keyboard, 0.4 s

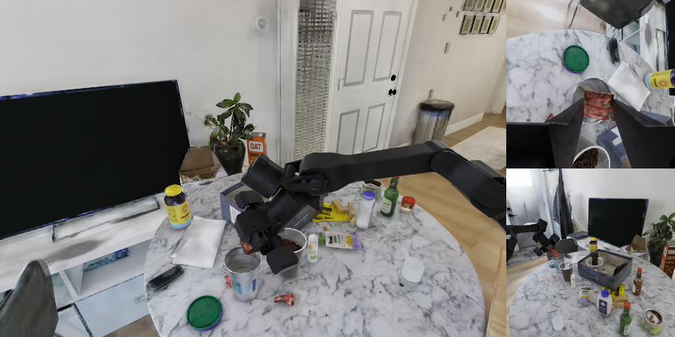R -29 403 429, -54 82 18, -43 -45 78, 28. Camera 604, -2 44 90, 100 5 0

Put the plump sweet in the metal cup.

> a21 f19 w22 k17 e21 j6 x28
